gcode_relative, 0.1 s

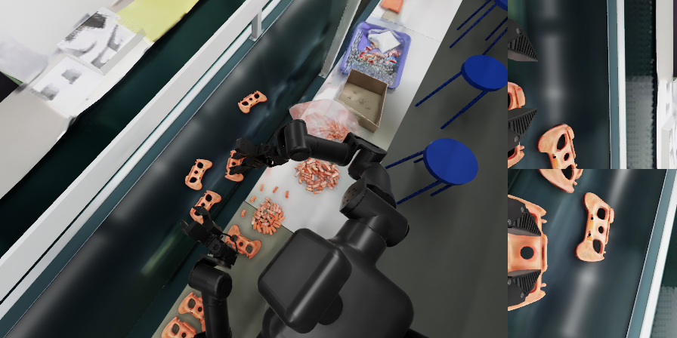R 472 -200 71, 56 34 -76, 52 -86 0, 43. L 448 79 84, 81 4 -58, 5 -100 1, 59. Camera 164 23 1018, 22 -26 -94, -75 -66 0

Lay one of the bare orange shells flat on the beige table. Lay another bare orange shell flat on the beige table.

T1 G91 G1 X-6.4 Y12.2 Z0.6 A0.0 B-0.4 C2.2 S28.0
T2 G91 G1 X-1.8 Y14.3 Z2.1 A0.0 B-0.1 C-1.1 S59.7
